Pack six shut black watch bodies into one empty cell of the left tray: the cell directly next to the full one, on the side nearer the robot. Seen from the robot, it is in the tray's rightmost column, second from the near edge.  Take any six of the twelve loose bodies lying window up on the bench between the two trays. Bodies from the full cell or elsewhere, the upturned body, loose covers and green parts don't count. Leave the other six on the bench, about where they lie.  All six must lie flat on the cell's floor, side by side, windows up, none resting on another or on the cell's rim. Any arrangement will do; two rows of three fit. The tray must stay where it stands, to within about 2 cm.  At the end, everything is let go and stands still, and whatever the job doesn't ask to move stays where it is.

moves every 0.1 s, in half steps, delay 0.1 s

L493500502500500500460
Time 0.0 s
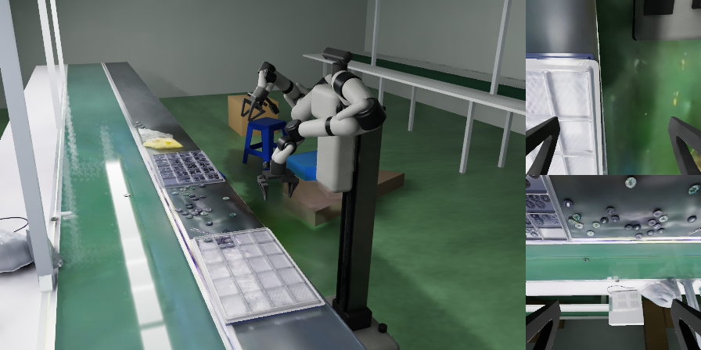C520 R481621762446582480534500406090e547618830 L513671662499600500595501532089e580585627

R497498501 L487500502500500500460
L453500513500500500468
L425500517500500500488
L395498530e401526519
L381496535e388524532
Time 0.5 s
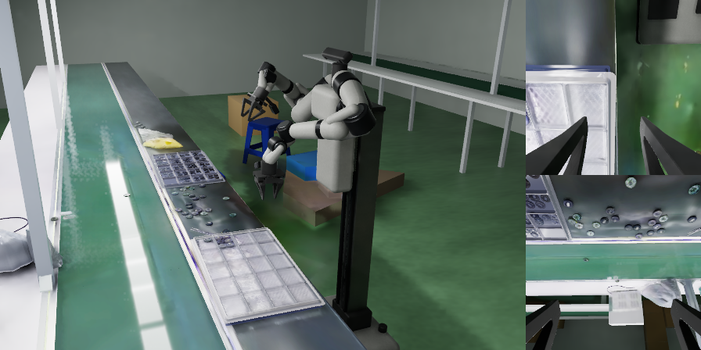C520 R481621762446582480534500406090e547618830 L500672666499600501595501532043e569590629

L370490540498502499500
L371492544
L371496544
L371500544
L381524546
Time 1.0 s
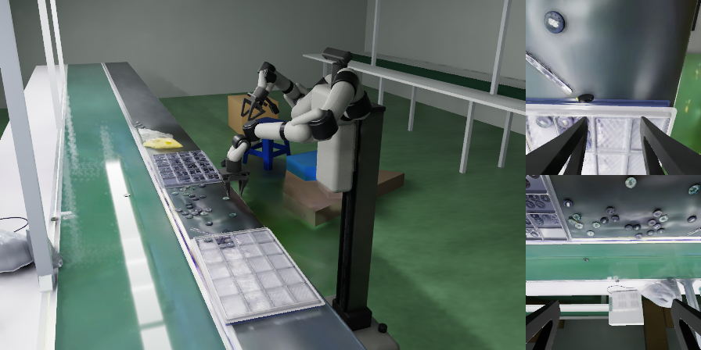C520 R481621762446582480534500406090e547618830 L467673673500600499594500533043e544598642

L388544544
L424570538503504499500
L457586531503504497500
L480586518
L493580508
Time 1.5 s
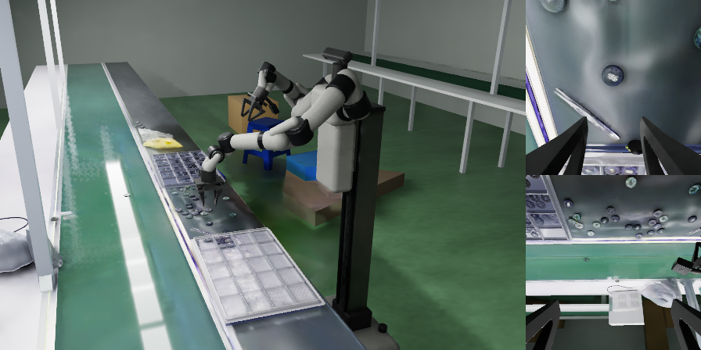C520 R481621762446582480534500406090e547618830 L449689679500600499595500532043e530608657

L498558506
L500542506
L497518503
L497504501
hold
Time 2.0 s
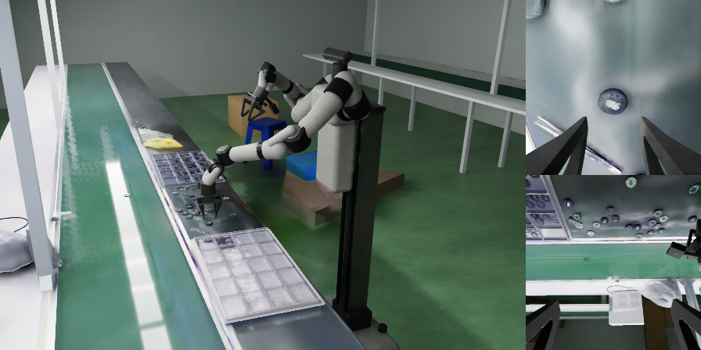C520 R481621762446582480534500406090e547618830 L449698680500600500595500532043e528614662

hold
L497504501
L497510503
L498522506
L498530506
L501530504
L501526504
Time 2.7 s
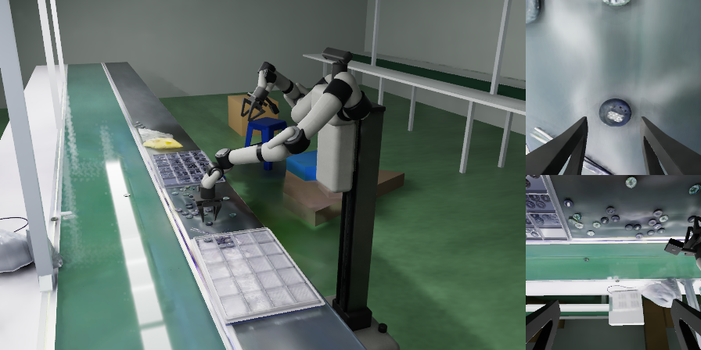C520 R481621762446582480534500406090e547618830 L449703680500600500595500532043e528616664

L499518502
L499512502
L497504501500502500477
L500502500500502500477
L500502500500502500488
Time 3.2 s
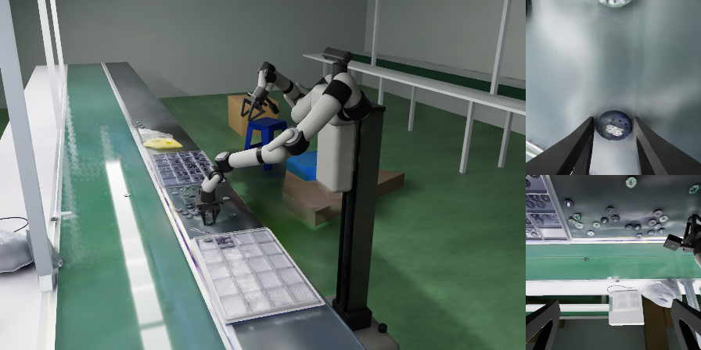C520 R481621762446582480534500406090e547618830 L449705681500600500595500531027e527617665

L500500500500500500493
L500500500500500500493
L500500500500500500493
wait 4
L500486500
L500470500
L505448491
L509430476
